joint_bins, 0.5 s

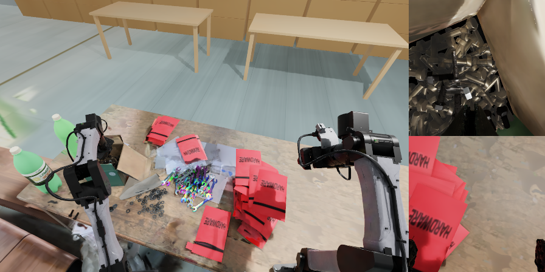R joints -13 76 99 -84 -7 -12, 274 -347 323, 50 2 -87, 1 -100 -1, 94. L joints 18 138 134 -68 -5 -50, 506 495 114, 25 17 -95, 91 -38 17, 7. Camera -123 46 867, 70 -3 -71, -5 -100 0

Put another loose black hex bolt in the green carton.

128 128 128 128 128 128 255 127 130 121 129 124 116 0
